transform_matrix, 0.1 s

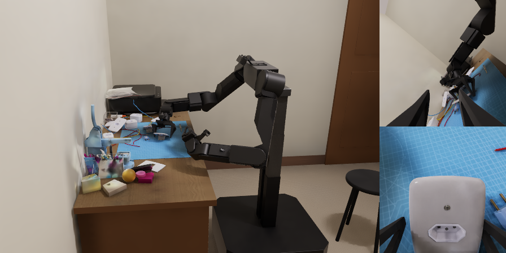R 525 -179 30, 18 61 -77, 96 -29 -1, 99. L 387 66 153, 8 -93 37, -56 -35 -75, 40. Camera 561 1784 803, -10 -93 -34, -99 10 0
right matrix: 0.231 0.956 0.179 0.525 0.734 -0.292 0.613 -0.179 0.639 -0.010 -0.769 0.030; gripper: 0.099
left matrix: -0.825 -0.559 0.077 0.387 0.148 -0.346 -0.927 0.066 0.545 -0.753 0.368 0.153; gripper: 0.040

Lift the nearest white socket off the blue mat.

right matrix: 0.222 0.958 0.181 0.529 0.741 -0.287 0.607 -0.180 0.633 -0.001 -0.774 0.033; gripper: 0.100
left matrix: -0.825 -0.559 0.077 0.387 0.148 -0.345 -0.927 0.066 0.545 -0.754 0.367 0.153
